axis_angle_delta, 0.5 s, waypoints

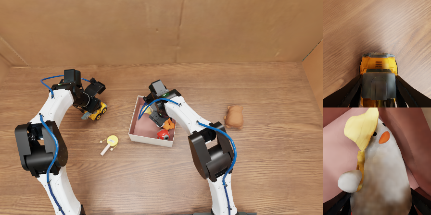R 430 -42 52, 20 9 -98, 73 -68 9, 63. L 489 260 60, 28 -20 -94, -57 -82 0, 42. Camera 51 -33 903, 44 -1 -90, -2 -100 0

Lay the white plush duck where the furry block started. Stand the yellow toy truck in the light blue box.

right position: 0.4 1.4 6.1; rotation: 0.43 -0.90 0.01 2.8; gripper: 5.7
left position: 0.0 -0.8 4.8; rotation: 0.20 -0.98 -0.02 1.9; gripper: 3.7
